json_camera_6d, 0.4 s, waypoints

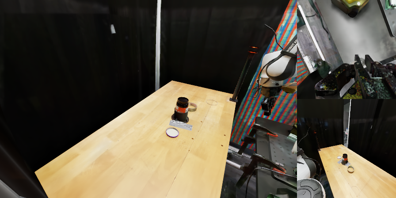R 705 85 712, 16 95 26, -86 26 -44, 18. Camera 470, 0 -87 -49
{"arm": {"position": [0.705, 0.085, 0.712], "rotation": [0.483, 0.156, -0.862, -0.862, 0.259, -0.436], "gripper": 0.018}}

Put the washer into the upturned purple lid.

{"arm": {"position": [0.524, 0.077, 0.640], "rotation": [0.657, 0.101, -0.747, -0.728, 0.341, -0.594], "gripper": 0.000}}
